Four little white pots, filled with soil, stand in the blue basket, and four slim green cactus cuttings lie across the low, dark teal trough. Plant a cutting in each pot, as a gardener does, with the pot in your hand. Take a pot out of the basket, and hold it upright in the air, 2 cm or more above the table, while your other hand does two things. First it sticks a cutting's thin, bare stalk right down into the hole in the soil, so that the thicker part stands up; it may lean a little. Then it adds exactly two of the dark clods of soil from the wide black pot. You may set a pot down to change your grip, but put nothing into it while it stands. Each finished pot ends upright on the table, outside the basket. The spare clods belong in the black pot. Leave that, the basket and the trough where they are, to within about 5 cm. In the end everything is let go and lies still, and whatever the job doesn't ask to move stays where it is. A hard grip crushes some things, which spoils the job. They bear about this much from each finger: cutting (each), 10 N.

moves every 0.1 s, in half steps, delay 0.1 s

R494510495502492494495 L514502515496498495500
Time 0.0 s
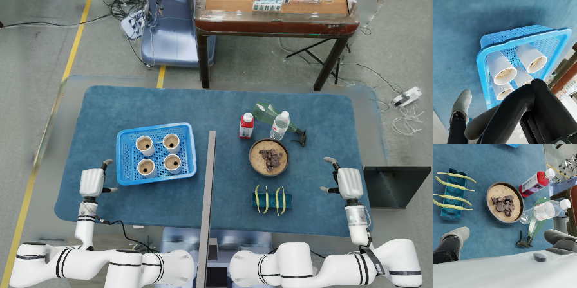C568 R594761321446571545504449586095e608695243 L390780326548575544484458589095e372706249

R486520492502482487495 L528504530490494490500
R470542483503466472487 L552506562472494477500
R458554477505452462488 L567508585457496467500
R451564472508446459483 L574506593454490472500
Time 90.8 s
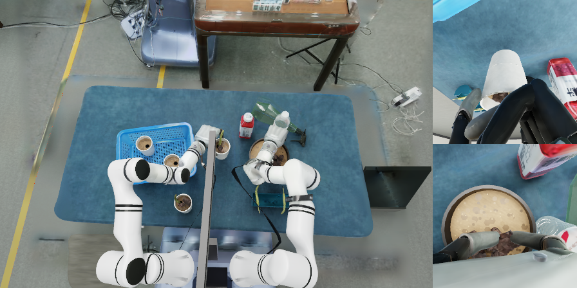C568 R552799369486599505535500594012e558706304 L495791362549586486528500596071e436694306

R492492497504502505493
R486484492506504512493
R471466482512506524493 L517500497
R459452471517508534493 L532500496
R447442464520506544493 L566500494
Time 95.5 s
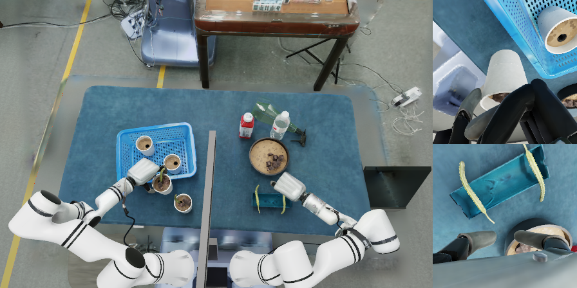C568 R561799317496597524411486543024e605707263 L435782318544587478548498588071e387680276

R523544450519456467500 L494608429494506498490e460608494
R518554458514460471500 L499608450494502498490e470610491
R508546479507472480500 L505578476
R499534492501484491500 L505550486
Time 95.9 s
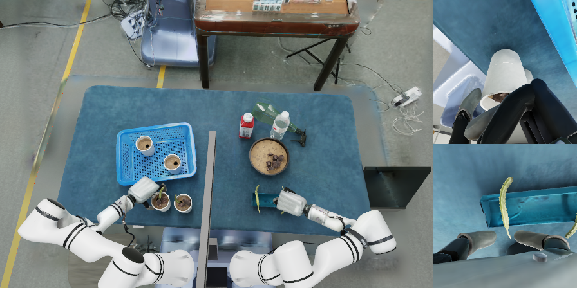C568 R566808308509593537401504515024e605711263 L432803306543586473552501586071e381698275

R494516501502494497500 L504520498
R496506499 L501506498
hold
hold
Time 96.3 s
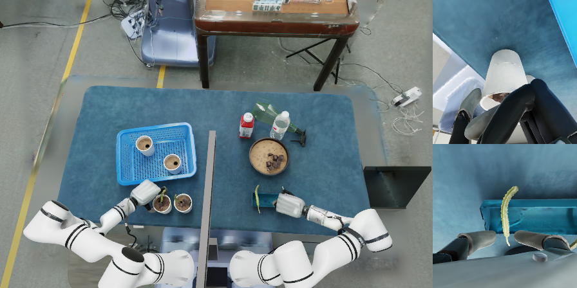C568 R566811308510592538401507510024e604714264 L432807305543586473552501586071e380704275

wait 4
L503504500
L503508500
L499512502
L497512500
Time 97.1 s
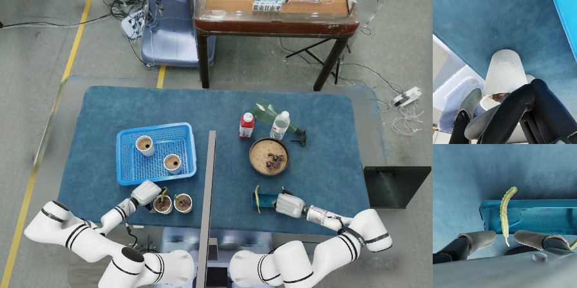C568 R565811308510592538401507510024e604714264 L433808305544586473551501586071e380705275

L500500500
L500500500500500500490
hold
hold
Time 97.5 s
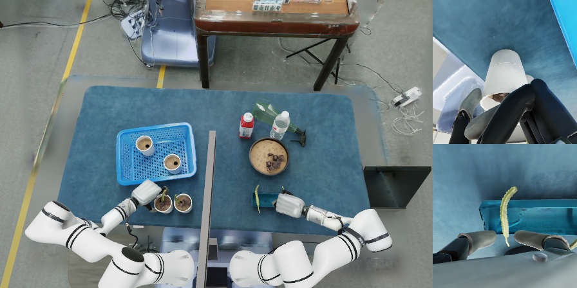C568 R565811308510592538401507510024e604714264 L433808306545586474551500586071e380705275

hold
hold
L500502500500500500526
L500500500500500500526
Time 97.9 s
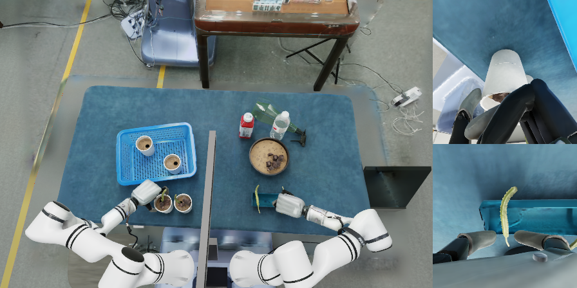C568 R565811308510592538401507510024e604714264 L433808306545586474551500586071e380706275

L498500499500500500516
L498500499500500500505
hold
hold
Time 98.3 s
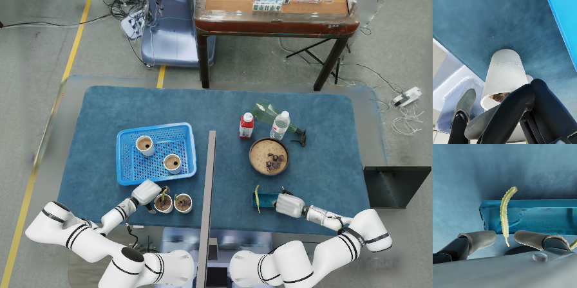C568 R565811308510592538401507510024e604714264 L433808306545585474551499586085e380705275

hold
L489480505
L480460510
L466430540496492502500
L457408563492484501500
L472436583489458505500
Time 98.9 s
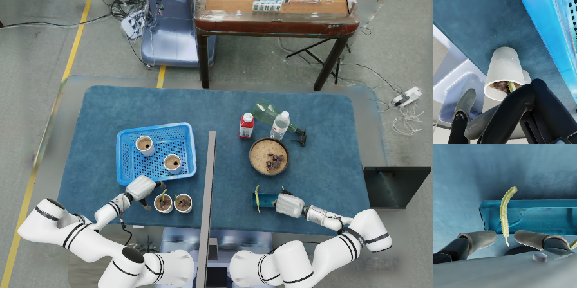C568 R565811308510592538401507510024e604714264 L429798310547584473547502588085e381695276

L494476587485438507500
L517490576477426501500
L518488577477422501500
L527490571479416502500
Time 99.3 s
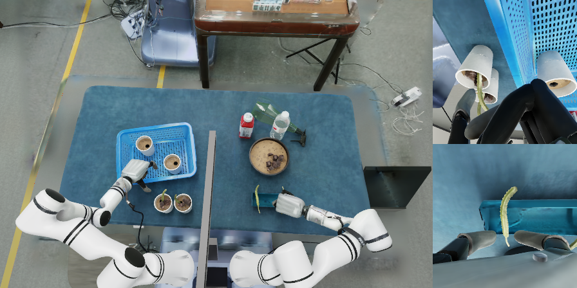C568 R565811308510592538401507510024e604714264 L426791327552584485510511599085e388684280

L534492569481408506500e639482608
L542498558487402511500e673502615
L549502545491394516500e704520610
L556510528498390520500e730550599
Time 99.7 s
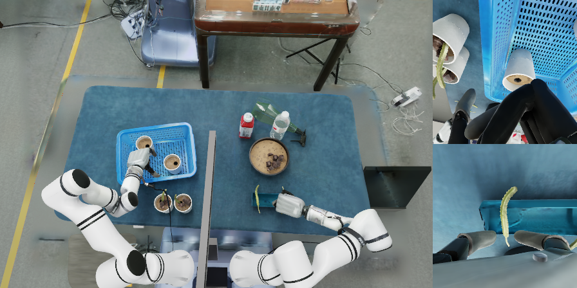C568 R565811308510592538401507510024e604714264 L431789341555584504469516594085e404683294

L561514512505386524500e744574579
L565532492508384523500e742606554
L566550474511386523500e727632523
L552558456504414515500e668620500
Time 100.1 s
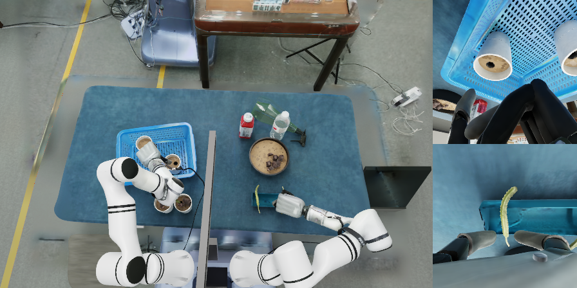C568 R565811308510592538401507510024e604714264 L438790351536585537423505564085e432693305

L531558453497446508500e595588487
L507530480498478503500
L501508498
hold
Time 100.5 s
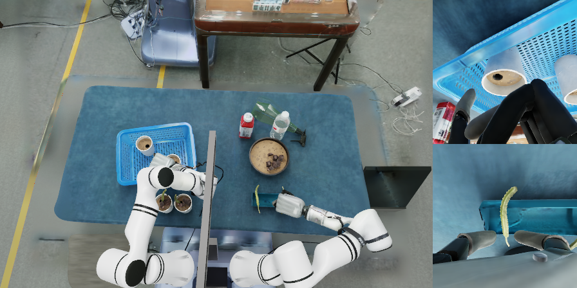C568 R565811308510592538401507510024e604714264 L443798346518587547407500536085e451708304

hold
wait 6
R500506500500500500495 L500506500
R500512500500500500495 L500512500
R498510499 L500510500
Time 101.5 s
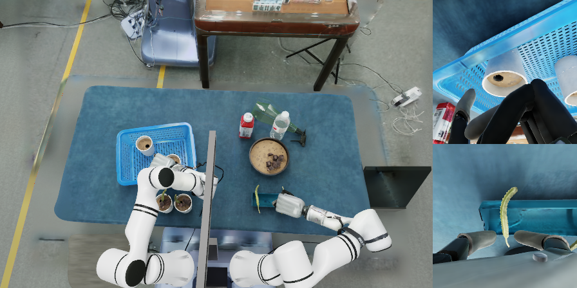C568 R565812308510592538401507510022e604715264 L443799345518587546407500536085e452709304

R500510497 L497510500
R501512498 L496512502
R500510500 L499512502
R500510500 L499512502
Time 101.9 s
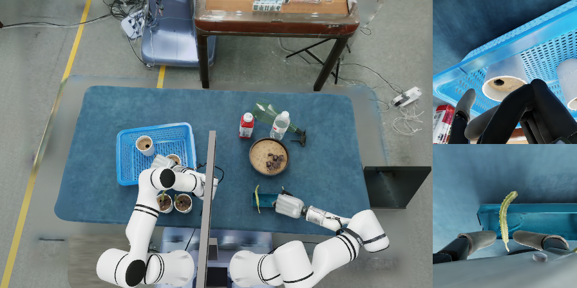C568 R565814308510592538401507510021e604717264 L443802345518587546407501536085e452711304

R500512500 L499514502
R500510497 L496512502
R500512497 L496510502
R501514498 L496512502
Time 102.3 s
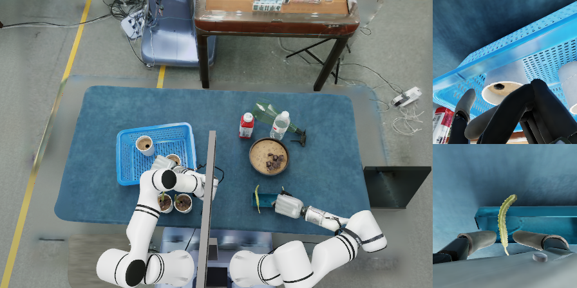C568 R565816308510592538401506510021e603719264 L443804345518587546407501536086e453713304

R501510498 L497512500
R500504497 L497512500
L498514503
L499512502
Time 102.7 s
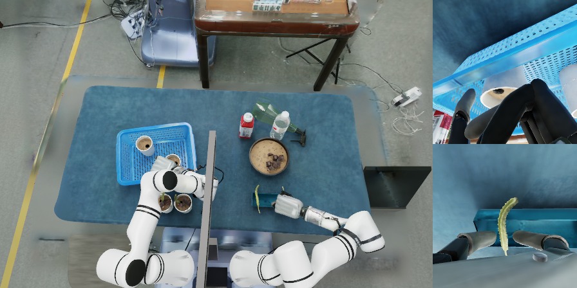C568 R565818308510592538401506510021e603721264 L443806345518587546407501536086e453714303

L497504500
hold
L496500502
L498500503
L498500503
hold
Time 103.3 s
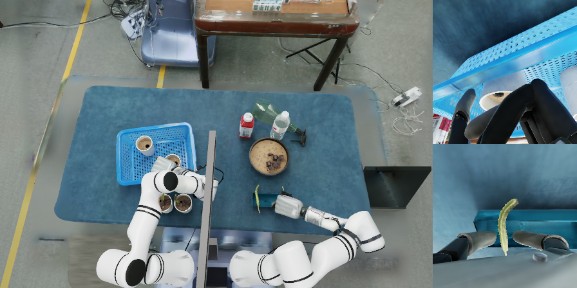C568 R565818308510592538401506510021e603721264 L443807345518587546407500536086e453715303

hold
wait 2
R500500500500500500488 L500500500500500500460
R500500500500500500488 L500500500500500500460
L500500500500500500476
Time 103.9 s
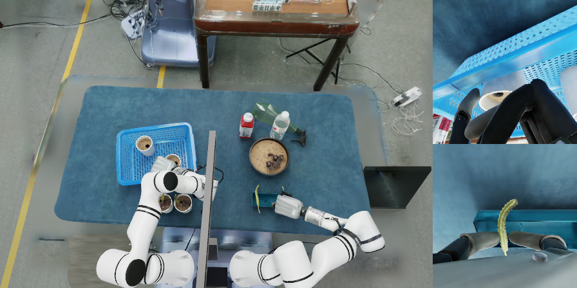C568 R565818307510592538401506510009e603721264 L443807345518587546407500536071e453715303

R500500500500500500505 L500500500500500500479
L500500500500500500479
L500500500500500500479
R500480500 L500480500
R500460500 L500462500
